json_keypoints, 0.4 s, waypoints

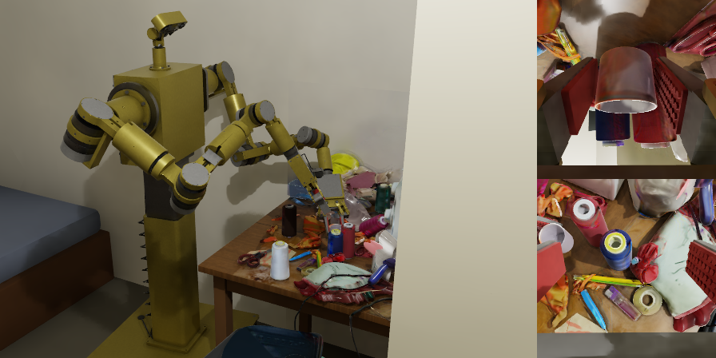R 596 -98 206, 47 22 -85, 42 -91 0, 83. L 598 45 64, 34 -67 -66, 91 41 5, 41. Camera 990 -1676 884, -32 88 -34, 94 34 0
{"right": {"points": [539.4, -124.6, 308.1, 574.1, -51.1, 205.9, 617.6, -144.4, 205.4]}, "left": {"points": [557.8, 125.4, 143.7, 625.9, 57.3, 65.8, 570.2, 32.5, 62.9]}}

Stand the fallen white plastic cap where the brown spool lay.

{"right": {"points": [540.1, -127.1, 305.0, 574.5, -53.7, 202.6, 618.2, -147.0, 202.2]}, "left": {"points": [558.2, 122.6, 143.0, 623.6, 53.6, 64.5, 573.0, 28.7, 64.5]}}
